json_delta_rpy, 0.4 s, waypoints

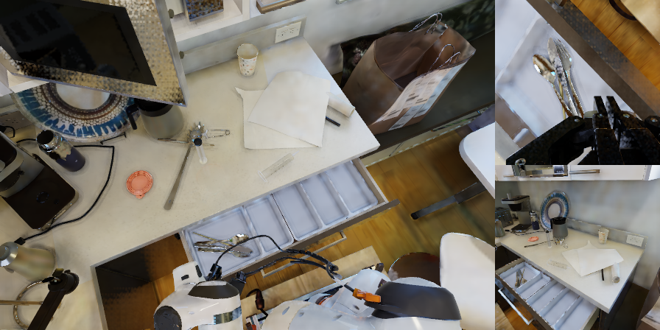R 221 296 20, 23 -30 -93, -65 66 -37, 8. Camera 108 236 1030, 40 -15 -90, -35 -94 0

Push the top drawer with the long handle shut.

{"arm": {"position": {"x": -57.6, "y": 11.5, "z": -63.9}, "rotation": {"roll": -4.2, "pitch": -6.2, "yaw": -9.8}, "grip": 0.00}}
